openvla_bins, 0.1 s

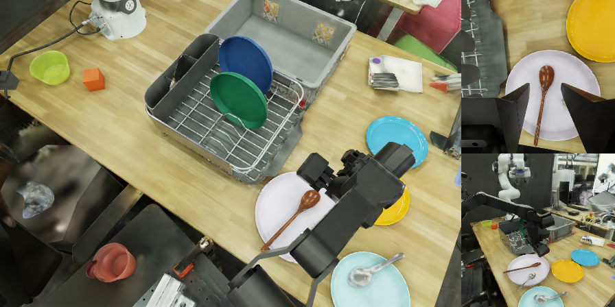R 227 86 694, -3 10 99, 77 63 -4, 42. Camera 799, -1 -42 -91

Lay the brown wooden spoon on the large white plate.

done
